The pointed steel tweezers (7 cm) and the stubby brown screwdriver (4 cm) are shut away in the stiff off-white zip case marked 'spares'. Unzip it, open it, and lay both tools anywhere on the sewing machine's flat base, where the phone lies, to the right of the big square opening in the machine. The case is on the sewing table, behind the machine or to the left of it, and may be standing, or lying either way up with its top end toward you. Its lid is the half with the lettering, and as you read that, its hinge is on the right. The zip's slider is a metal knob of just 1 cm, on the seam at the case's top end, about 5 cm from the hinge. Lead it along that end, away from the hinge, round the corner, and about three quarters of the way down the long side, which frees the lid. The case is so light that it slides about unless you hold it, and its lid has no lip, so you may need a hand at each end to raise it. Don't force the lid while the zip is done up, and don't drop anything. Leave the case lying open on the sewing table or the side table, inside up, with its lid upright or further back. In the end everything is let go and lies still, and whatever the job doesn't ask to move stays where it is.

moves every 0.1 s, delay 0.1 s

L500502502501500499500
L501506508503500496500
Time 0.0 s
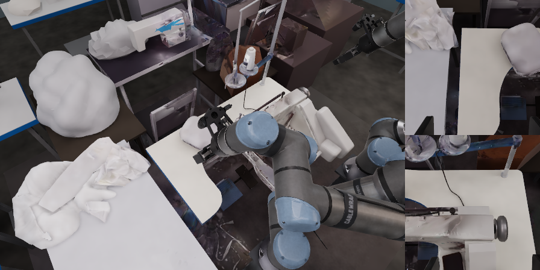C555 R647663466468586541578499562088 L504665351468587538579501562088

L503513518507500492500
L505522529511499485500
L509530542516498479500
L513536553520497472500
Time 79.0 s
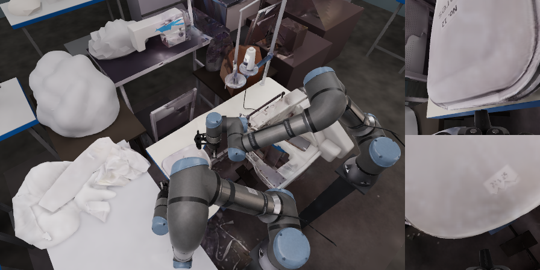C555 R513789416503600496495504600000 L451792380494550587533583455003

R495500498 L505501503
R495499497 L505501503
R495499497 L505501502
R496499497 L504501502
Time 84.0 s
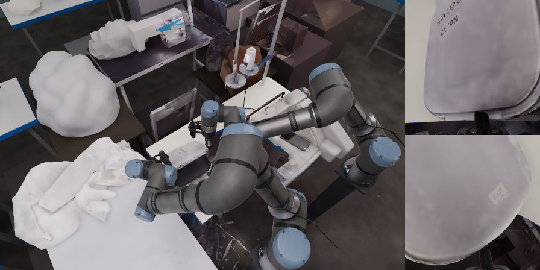C555 R504768424497600506495494600000 L449771389522588543555525420003

R488483515506500504500 L494486513484500490498
R490486512505500504500 L495489510487500492498
R489486514505500504500 L495489512487500491498
R489487515505500504500 L494490513486500491498
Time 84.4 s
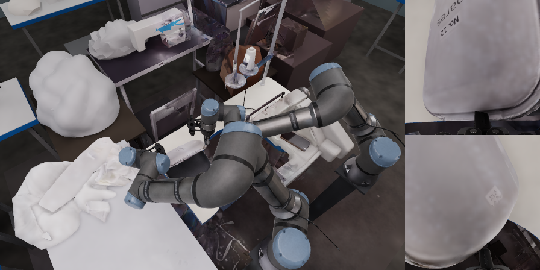C555 R502766427494599510495489599000 L448768392529590532557511418003

R488486517505500504500 L493489514485500490498
R487487518506500504500 L492490516483500489498
R487488518506500504500 L492490516483500489498
R488490518506500504500 L493491515484500490498
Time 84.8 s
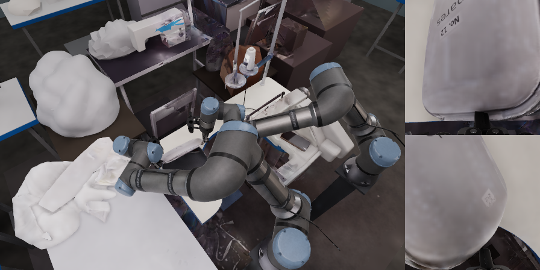C555 R499763431491599515496485599000 L445766395537591521557496418003

R489492516505499504500 L494492514486501491498
R490494515505499503500 L494494513487501492498
R490494514504499503500 L495495512488501492498
R491495513504500503500 L495496511489500493498
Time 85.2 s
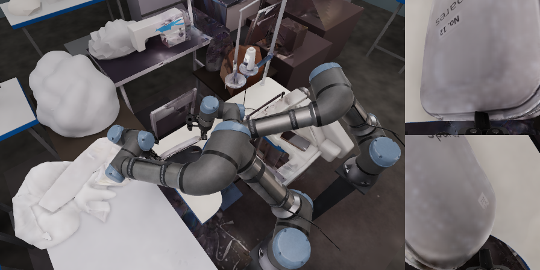C555 R497761434489598519496481598000 L443764398544589510556482419003

R492496512503500503500 L495497511490500494498
R492496511503500502500 L496497510491500494498
R493497510503500502500 L496497509492500495498
R494497508503500502500 L497498507494500496498
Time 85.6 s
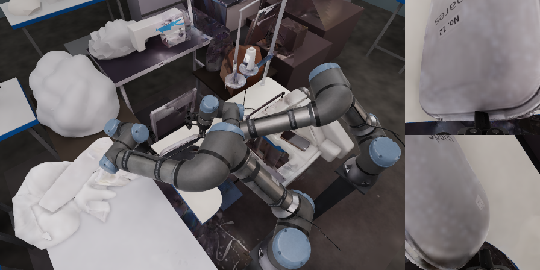C555 R495761437487597521496478598000 L442763401548588503555473421003

R495498507 L498498507494500496498
R495498507 L498499506495500496498
R495498506 L498499506495500496498
R495498506502500501500 L498500506495500497498
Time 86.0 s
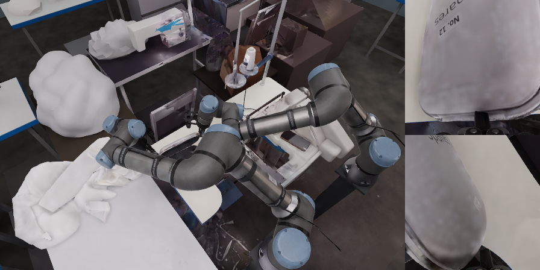C555 R494760439486596523497476597000 L441762402551586499554467422003

R496498506 L498500505496500497498
R496499505 L499500505496501497498
R496499505502500501500 L499500504496501497498
R497499505 L499500504496501498498
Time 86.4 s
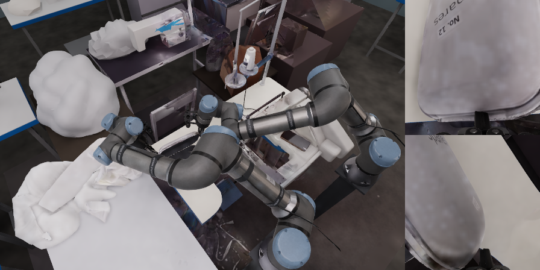C555 R493760440485596524497475597000 L440762403553585496553464423003

R497499505 L499500504497500498498
R497499504501500501500 L499500504497500498498
R497499504 L499500504497500498498
R497499504501500501500 L499500504497500498498
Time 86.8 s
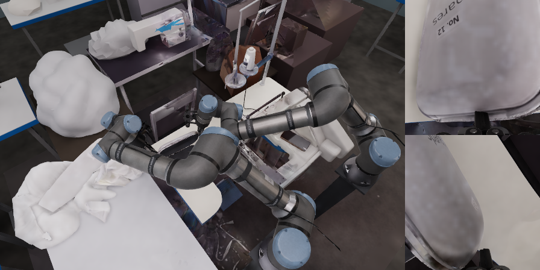C555 R493760441485596525497474597000 L440762404554584494552461424003

R497499504 L500500504497500498498
R497499504502499501500 L500500504497500498498
R497499504 L500500504497500498498
R497499504 L500500504497500498498
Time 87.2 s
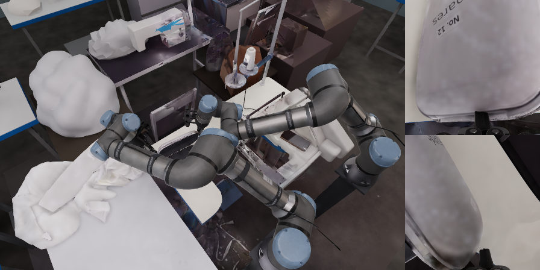C555 R492760442484595526497473596000 L439762405555583492552458426003

R498499503 L500500503
R498499502 L500500502
R499499502
R499500501
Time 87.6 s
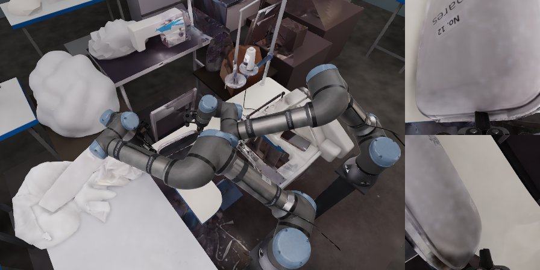C555 R492760442484595526497473596000 L439762405556582491552456426003

hold
hold
hold
hold
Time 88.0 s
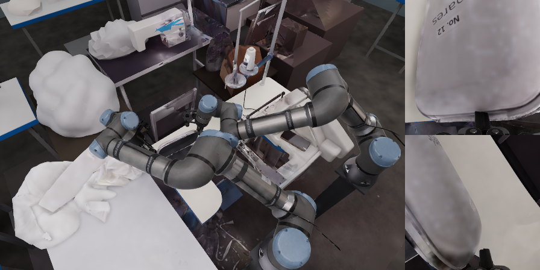C555 R492760443484595527497473596000 L439762406557582490551456426003

hold
R502499501 L499500499
R504499503 L497500498
R506499504 L495500497
R508500504 L493500496
R508499505 L492500495
R508498504 L491500494
R507498504 L491500494
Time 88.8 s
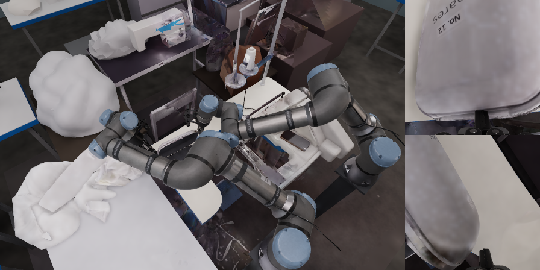C555 R493760444484595527497472596000 L438762405557582490551456426003

R507498504 L492500494
R506498504 L492500495
R506498503 L493500495
R505498503 L493500495
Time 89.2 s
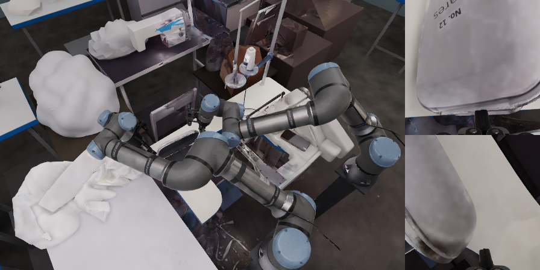C555 R495760445484595527497472596000 L437762404557582490551456426003

R505498502 L494500496
R505498502 L494500496
R505497502 L494500496
R505497503 L494500496
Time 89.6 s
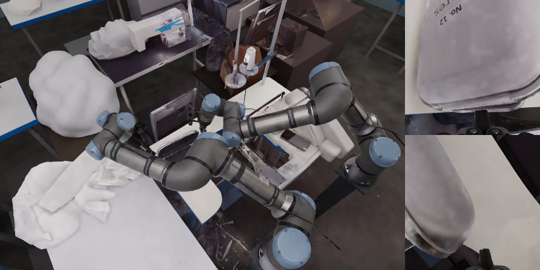C555 R496761445484595527497472596000 L436762404557582490551456426003

R504497503 L494500496
R504498503 L494500496
R504498502 L495500496
R504498502 L495500496
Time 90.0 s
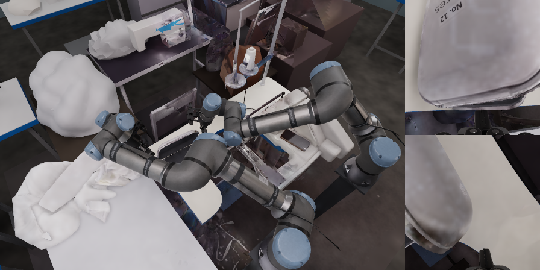C555 R496760446484595527497472596000 L435762403557582490551456426003

R505498502 L495500496
R504498502 L495500496
R503498501 L496500497
R502498501 L497499497
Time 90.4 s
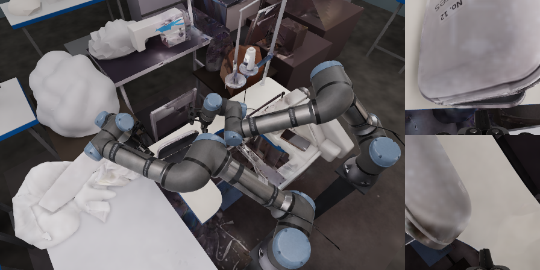C555 R497760446484595527497472596000 L434762403557582490551456426003

R501498501 L497499497
R501498500 L498499498
R501498500 L498500498
L498500499
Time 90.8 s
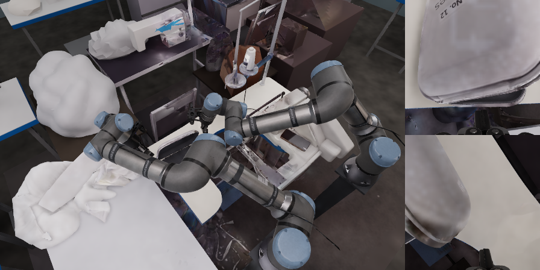C555 R497760446484595527497472596000 L434762402557582490551456426003

hold
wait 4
R502495501499500500500 L501499498501499500498
R505490503498499500500 L501499496501497501498
R508485504497498499500 L502499494502496501498
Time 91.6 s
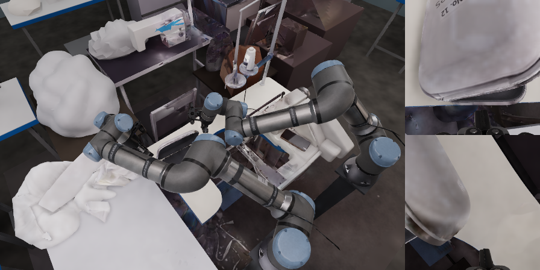C555 R498759446484595526497473596000 L433763402557582491551456426003

R510482504496498499500 L502497493503494502498
R511480505496497499500 L502497492503494502498
R511479505496497498500 L502497492503493502498
R511478505496497498500 L502496492503493502498
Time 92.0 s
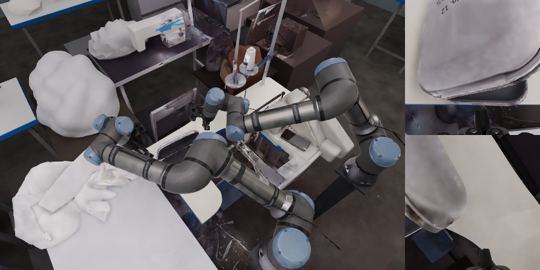C555 R500755447484596523495476597000 L434762400556583495555458428003

R509482504497498498500 L502497493503494502498
R509481504497498499500 L503497493503494502498
R509480504496498499500 L504497493503494502498
R509479504496497499500 L506497493504493503498
